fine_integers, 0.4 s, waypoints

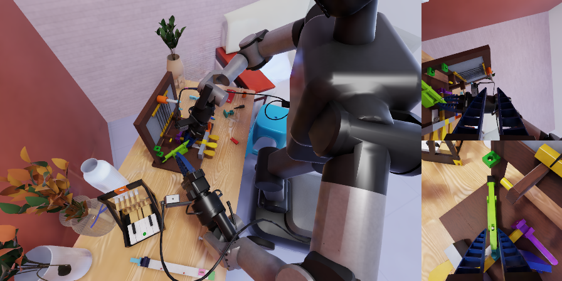R 446 23 75, 37 44 -82, 76 -65 -1, 21. L 390 205 282, 69 -67 27, -35 3 94, 21. Camera 220 458 796, 13 -55 -83, -97 -22 -1
44596,2300,7510,-25257,-11522,-7908,2142,39034,20471,28157,12885,3830,8724,2084

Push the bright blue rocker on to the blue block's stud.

43920,1264,9265,-25279,-11512,-7913,2004,39016,20469,28142,12888,3847,8722,2126
